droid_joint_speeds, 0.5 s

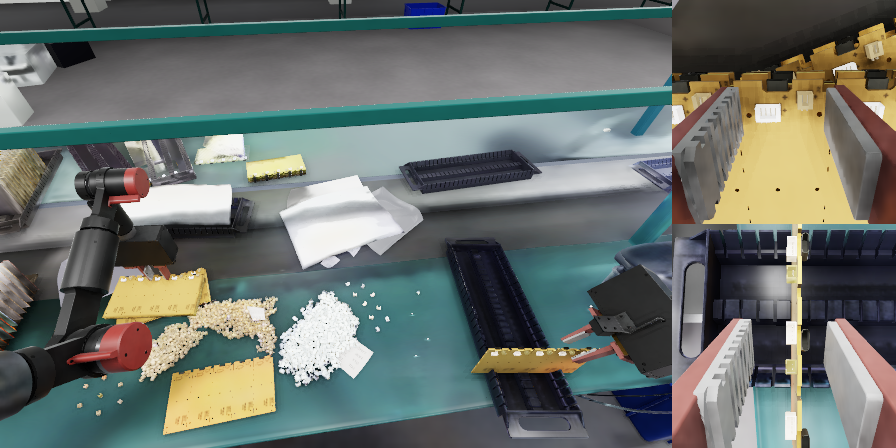R joints 123 -43 -87 -89 81 121 -74, 352 -415 137, 0 50 -87, 100 0 0, 28. L joints -131 -98 81 -70 13 105 3, 576 441 50, 8 2 -100, 6 -100 -2, 32. Torso joints 540. Base. Head 0 45. Camera 108 2 685, 71 0 -70, 0 -100 0

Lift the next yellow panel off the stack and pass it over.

[0.04, 0.01, 0.01, 0.00, 0.02, 0.04, 0.03, 0.61, 0.01, 0.00, 0.00, 0.01, 0.00, -0.02, 0.00, 0.54, 0.000, 0.000, 0.000, 0.000, 0.00, 0.00]
